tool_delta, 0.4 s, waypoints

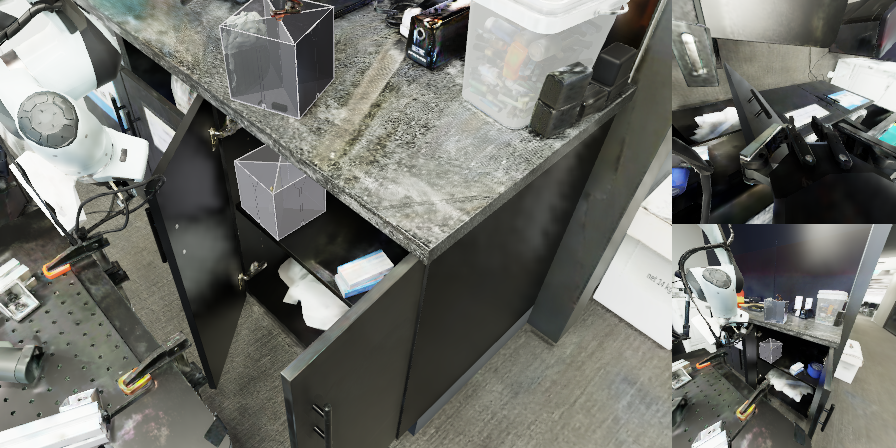R -398 710 772, -13 82 56, -63 -50 59, 36. Camera 1028, 0 73 68, 100 0 0

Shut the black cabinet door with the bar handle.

R442424484491483489500
